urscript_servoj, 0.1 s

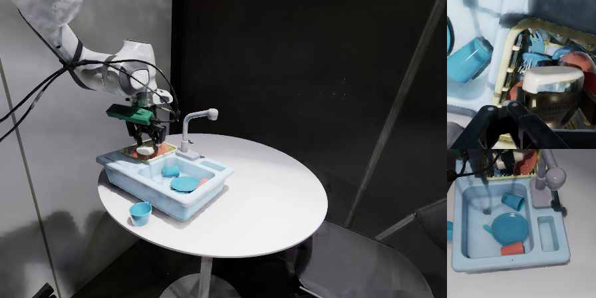R joints 15 32 2 -99 1 140 1, 678 214 122, 14 7 -99, -28 96 3, 61. Camera 177 -363 450, 81 44 -38, 52 -85 12
servoj([0.2659, 0.5500, 0.0317, -1.7290, 0.0099, 2.4466, 0.0245])
rq_move(78)

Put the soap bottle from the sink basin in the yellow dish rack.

servoj([0.2881, 0.5633, 0.0122, -1.7399, -0.0148, 2.4944, 0.0546])
rq_move(195)
